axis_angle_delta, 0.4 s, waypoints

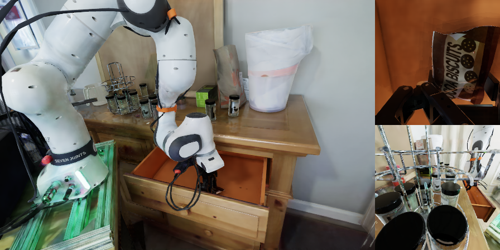R 423 -103 -228, 9 -8 -99, 67 74 0, 62. Camera 208 -588 357, 25 85 -45, 94 -33 -10

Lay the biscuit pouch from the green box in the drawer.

position: 0.0 0.0 0.0; rotation: -0.45 -0.89 -0.03 1.1; gripper: 6.2
